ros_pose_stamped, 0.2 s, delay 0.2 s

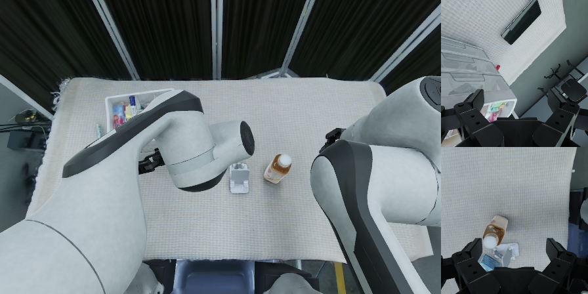R 332 -253 319, 1 1 -100, -100 2 -1, 85. L 352 207 248, 2 79 -62, -70 45 56, 85. Camera 165 -6 872, 35 2 -94, 7 -100 1
right_pose: {position: {x: 0.3320, y: -0.2532, z: 0.3188}, orientation: {x: -0.700, y: 0.714, z: 0.002, w: 0.008}}
right_gripper: {position: 0.0849}
left_pose: {position: {x: 0.3519, y: 0.2071, z: 0.2484}, orientation: {x: -0.334, y: 0.835, z: 0.403, w: 0.171}}
left_gripper: {position: 0.0849}

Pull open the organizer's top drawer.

left_pose: {position: {x: 0.3613, y: 0.2050, z: 0.2246}, orientation: {x: -0.196, y: 0.806, z: 0.519, w: 0.208}}
